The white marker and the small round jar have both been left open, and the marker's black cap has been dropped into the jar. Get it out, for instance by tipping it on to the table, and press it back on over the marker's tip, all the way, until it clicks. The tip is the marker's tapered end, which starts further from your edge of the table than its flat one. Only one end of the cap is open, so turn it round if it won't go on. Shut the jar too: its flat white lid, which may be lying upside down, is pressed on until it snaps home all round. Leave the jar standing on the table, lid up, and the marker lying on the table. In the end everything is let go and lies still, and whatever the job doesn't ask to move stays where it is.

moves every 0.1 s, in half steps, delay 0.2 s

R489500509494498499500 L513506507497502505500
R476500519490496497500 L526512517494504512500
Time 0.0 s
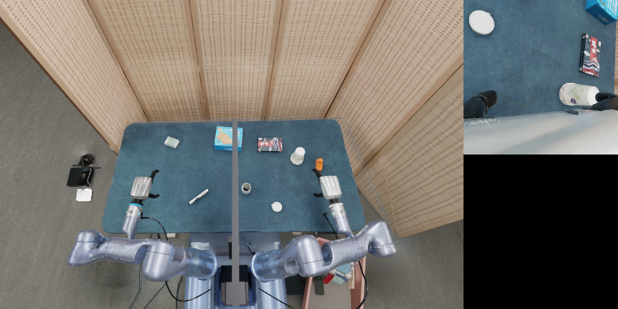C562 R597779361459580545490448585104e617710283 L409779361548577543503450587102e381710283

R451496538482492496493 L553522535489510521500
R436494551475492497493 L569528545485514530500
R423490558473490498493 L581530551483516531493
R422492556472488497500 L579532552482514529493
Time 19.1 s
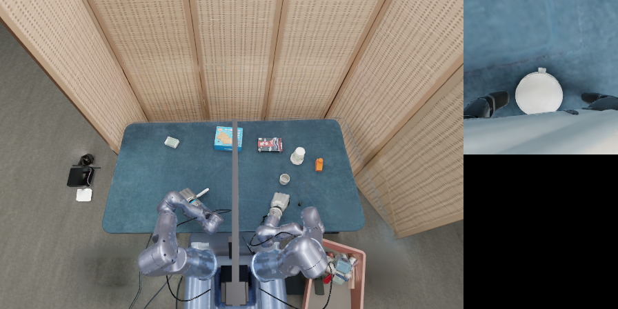C562 R559828348500600500528500596080e578750305 L443823354511599509437500578014e439738325

hold
hold
hold
hold
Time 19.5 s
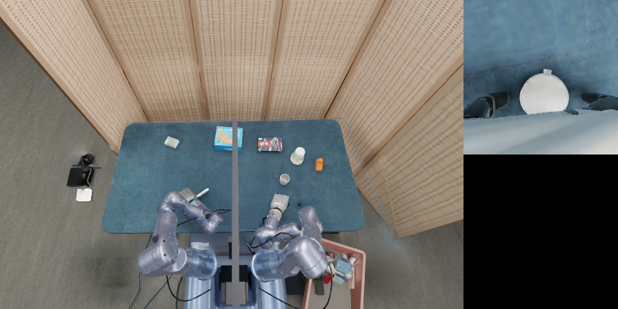C562 R558829347500600500528500596080e577750306 L443823354511599509437500578014e439738325

hold
R501500502
R501496504
R502496506500500500489
R503496508500500500489
R501498504501500502460
R498500501501500502460
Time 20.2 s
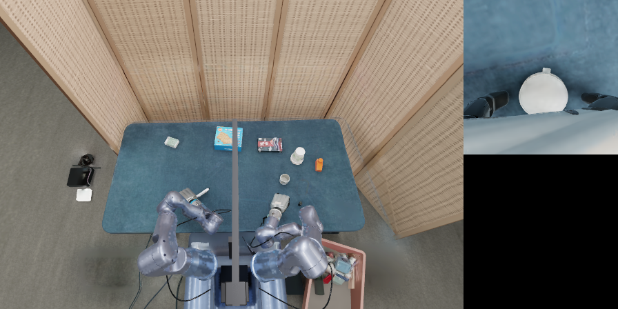C562 R559828347500600499528501596075e577749306 L443823354511599509437500578014e439738325

R497500500500500500481
R499500498500500500483
R500500500500500500483
R500500500500500500483e493494511
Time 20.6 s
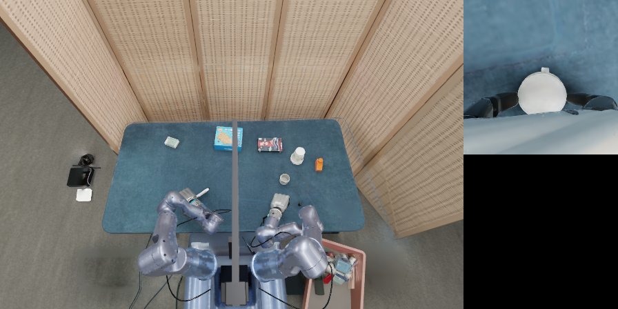C562 R559828347500600500528500596052e577749307 L443823354511599509437500578014e439738325

Re493494511
hold
R500486500
R500472500
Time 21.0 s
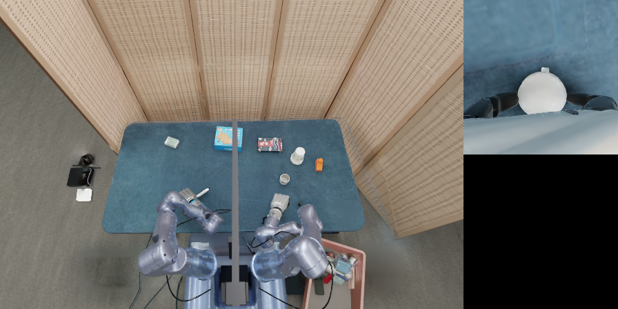C562 R558828347500600499527501596052e577748308 L443823354511599509437500578014e439738325

R506458513
R508452527503502500490
R519454559503506500490
R526462581501506502490
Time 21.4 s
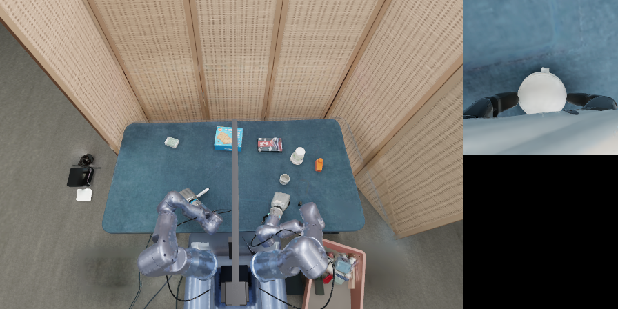C562 R560821350500600499528501596052e580744311 L443823354511599509437500578014e439738325

R528464597504506502490
R531466598503508500490
R531468598503508500490
R529470599504506502490
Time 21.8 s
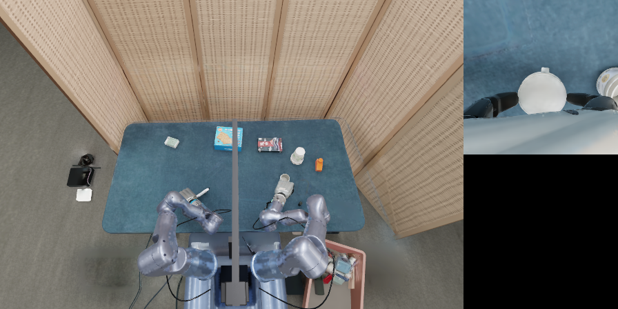C562 R565816365500600498532501595052e582737315 L443823354511599509437500578014e439738325

R525486584503506500490
R521498572503506500490
R513506549
R508504532
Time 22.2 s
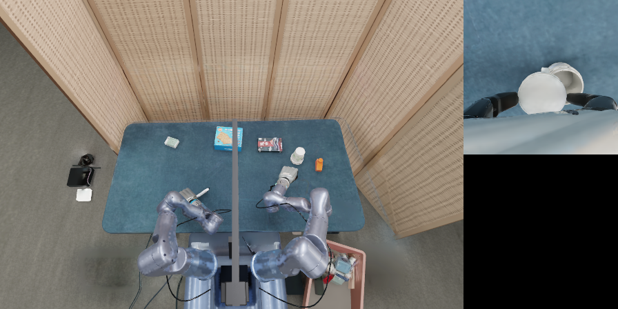C562 R571813382500600500535500594052e582732319 L443823354511599509437500578014e439738325

R500502513
R497500505
R494498502
R495498504
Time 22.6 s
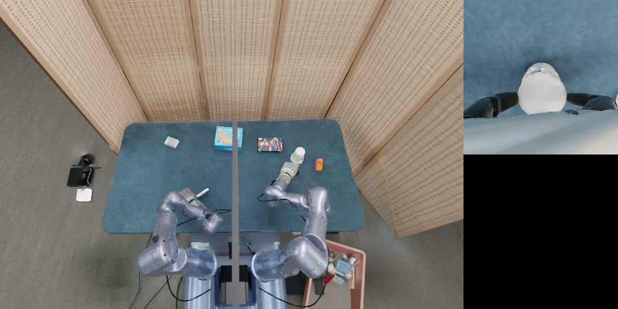C562 R572814385500600500535500593052e581731320 L443823354511599509437500578014e439738325

R495498504
R497498502
hold
hold
hold
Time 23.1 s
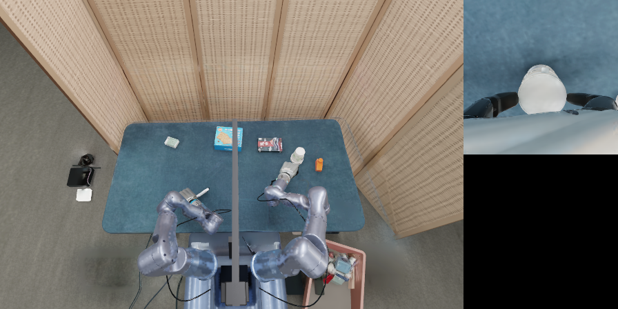C562 R572814385500600500536500593052e581732320 L443823354511599509437500578014e439738325

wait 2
R500508500
R500516500500500497490
R499520498
R496518498
R497516500
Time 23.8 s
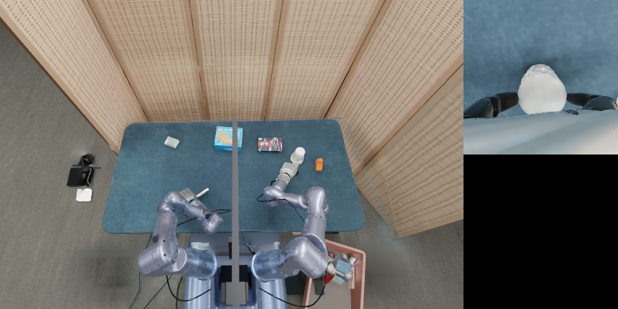C562 R572816385501600500536499593052e580733320 L443823354511599509437500578014e439738325

R498516501
R498514501
R498516497
R498510497
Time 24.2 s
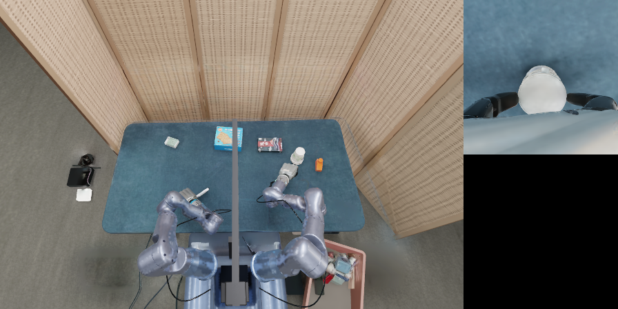C562 R572819386502600501536499593052e578734320 L443823354511599509437500578014e439738325

R496510495
R496502495
R495496494
R496492495
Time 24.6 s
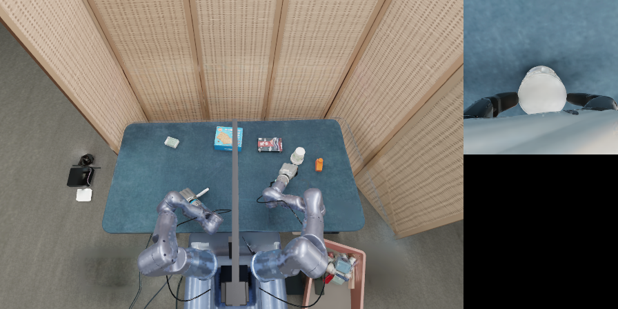C562 R572819386502600501536498593052e578735320 L443823354511599509437500578014e439738325

R499488498
R501490502
R501496502
hold
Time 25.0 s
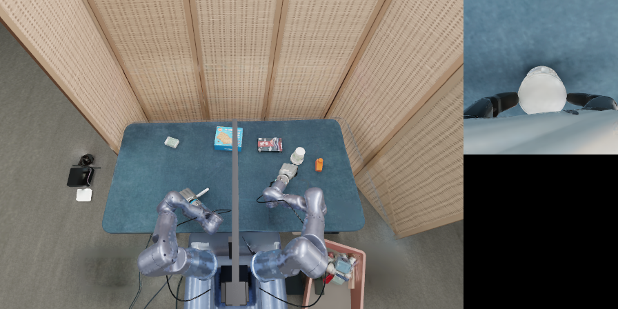C562 R572817385501600500536499593052e579734320 L443823354511599509437500578014e439738325

hold
R500502500
R498508501
R498510501500500497490
R497512500
R497506500499500498527
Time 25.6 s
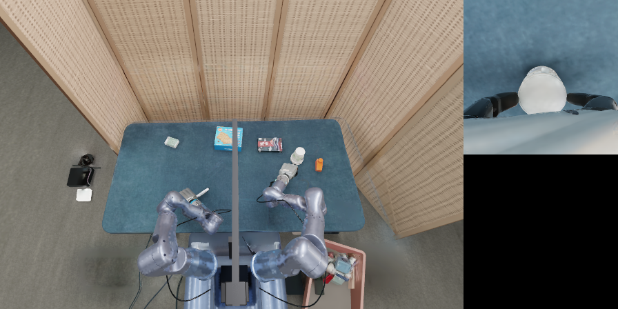C562 R572818385502600500536499593052e578734320 L443823354511599509437500578014e439738325

R500502500500500500527
R499502498500500500517
R500502500500500500505
hold
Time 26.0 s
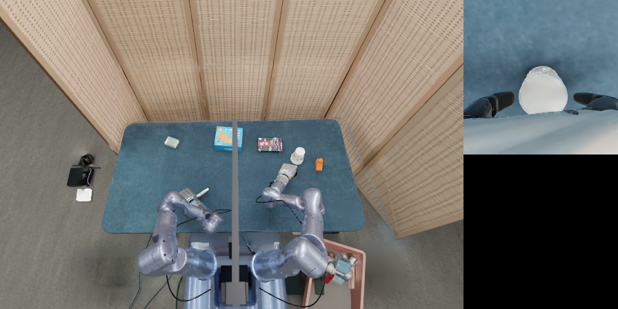C562 R571819386502600500536499593067e577735320 L443823354511599509437500578014e439737325

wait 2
R499484498 L505500503498504494491
R500464500 L511500507494508489491
R516464475499494493487 L517498515491516482491e464458518
R529476449497488487487 L524498521487522474491e449446520
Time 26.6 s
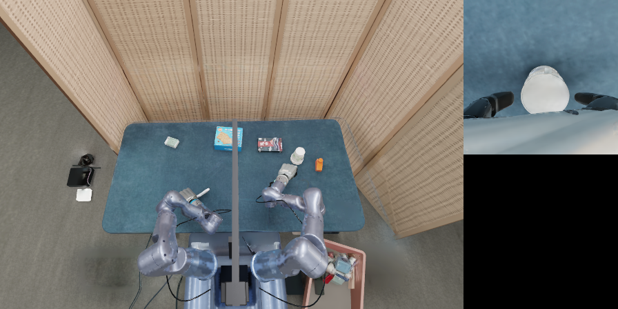C562 R572816385503600499536500593067e579734320 L445823355515599506440504580014e436735326

R544504417492486481476 L524500527488522471491
R551512406493484475483 L524502527488522471491
R554520397491482476494 L524506524488524471491
R554520397491482476500 L524506524487524470491
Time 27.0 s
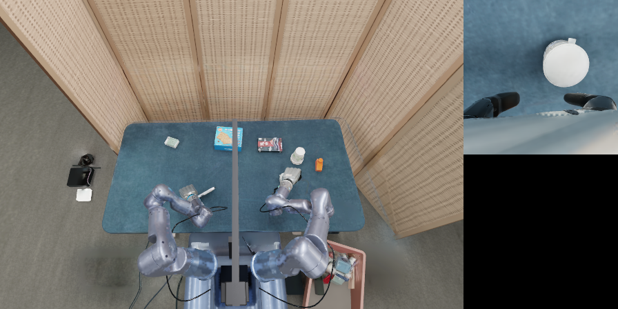C562 R579814372516599498526498596040e586732317 L451824359534594493456522587014e426726328

R549518410493486478500 L520508520487520474491
R541516422494488482500 L518508519491516479491
R525512447496490488500 L514506512493512485491
R517508464495494491500 L508504507495508491491
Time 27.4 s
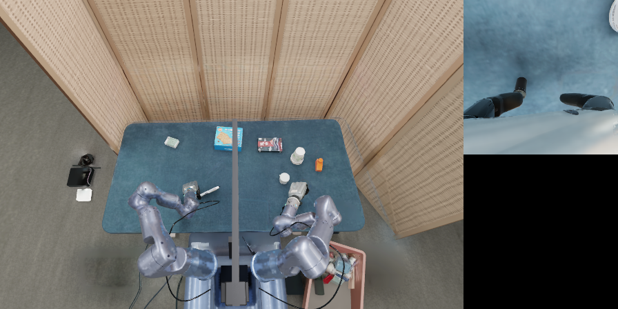C562 R588818355530595497515499599040e590735311 L456826363548585479475536590014e417719328

R506504485 L501502504
R502502493
hold
hold
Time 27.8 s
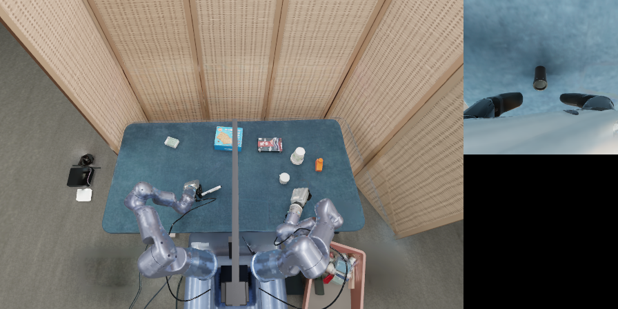C562 R590819351534594496512500599040e591737309 L457826363551583476479539590014e415718327

R499512498
R499526498
R499536498500500500494
R502538499500500500494
R502530499500500500492
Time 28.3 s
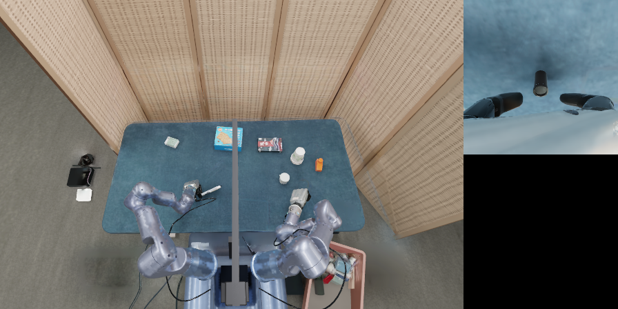C562 R590823350534594496512500599039e590739308 L457826364551583476479539590014e415718327

R502520499500500500495
R500508500500500500489
R500504500500500500491
hold
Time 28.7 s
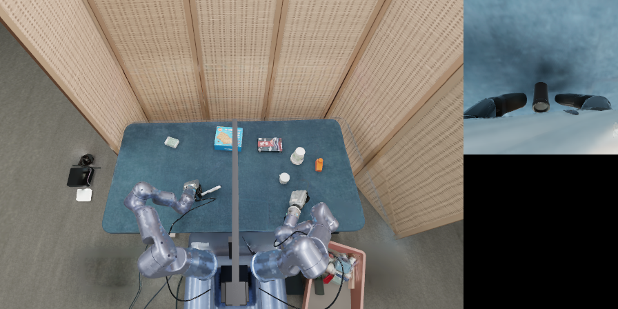C562 R590827350534594496512500599025e588742307 L457826364551583476479539590014e415718327

hold
hold
hold
R502500499500500500481
R502500499500500500481
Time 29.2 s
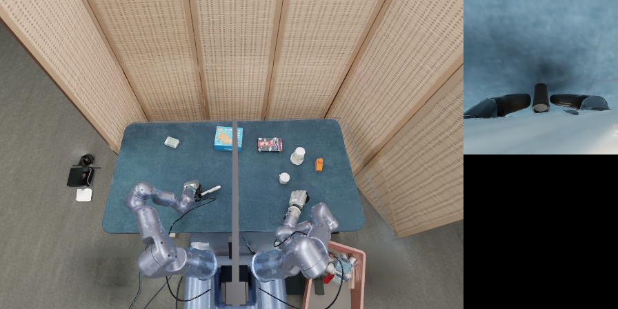C562 R590827350534594496512500599020e588742307 L457826364551583476479539590014e415718327

R500500500500502500489
R500500500500500500489
R500498500500500500489
hold
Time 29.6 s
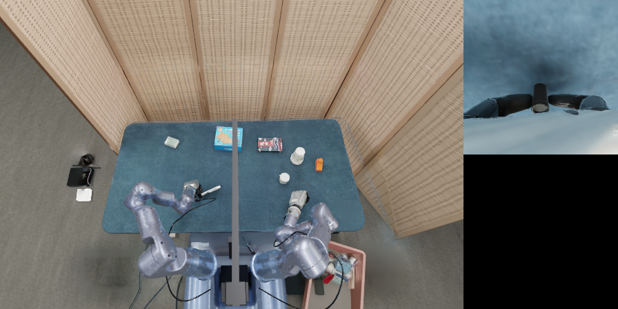C562 R590827350534594496513500599015e588742307 L457826364551583476479539590014e415718327

hold
R501482502
R501466502
R479458509496502508490
